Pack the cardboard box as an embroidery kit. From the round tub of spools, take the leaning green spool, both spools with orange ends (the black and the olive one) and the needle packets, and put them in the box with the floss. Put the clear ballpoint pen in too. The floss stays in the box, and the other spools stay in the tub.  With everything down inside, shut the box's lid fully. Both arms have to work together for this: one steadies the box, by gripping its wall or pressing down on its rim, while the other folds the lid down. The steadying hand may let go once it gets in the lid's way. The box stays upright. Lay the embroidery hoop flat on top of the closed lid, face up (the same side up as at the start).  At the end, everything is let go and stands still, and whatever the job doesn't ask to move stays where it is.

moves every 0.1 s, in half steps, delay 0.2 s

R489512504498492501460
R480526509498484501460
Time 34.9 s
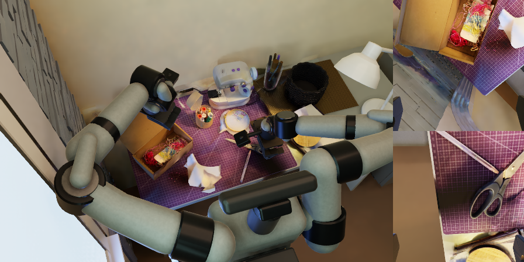C559 R557778403500600504472496596089e624691366 L472726400493596528589518458089e450659317

R468544509496462500460 L502504499
R460556507492446502465
R471558505492438502481e480516521
R483556503492436502494e482514517
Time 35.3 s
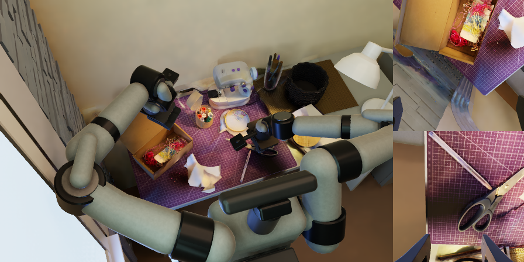C559 R551785405497600501449498586026e622694368 L472726400493596528589518458089e450659317

R491554505494436501500
R492554509495436503500
R496570500492442502500
R499580498494448501500
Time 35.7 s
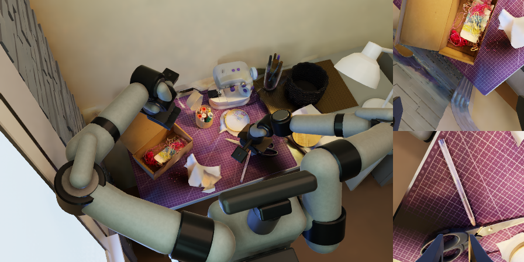C559 R548795406496600495418499558019e619698372 L472726400493596528589518458089e450659317

R497564499497470502500
R491544501498488504500
R491520505
R496506505
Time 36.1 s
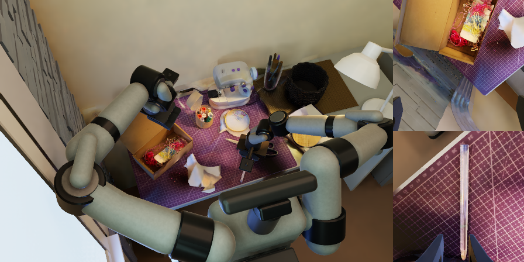C559 R548809405498599489405501531019e615706375 L472726400493596528589518458089e450659317

R498500504
R498500504
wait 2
R499512503
R499522503
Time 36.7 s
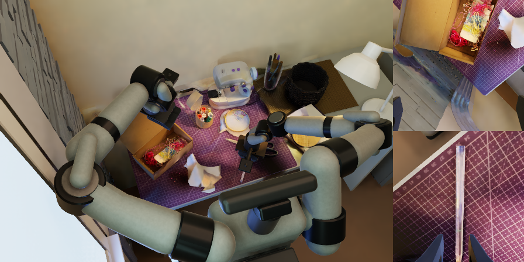C559 R548810405497599490405500530019e614708376 L472726400493596528589518458089e450659317

R500540500500502500500
R496550500
R496546498
R496538498
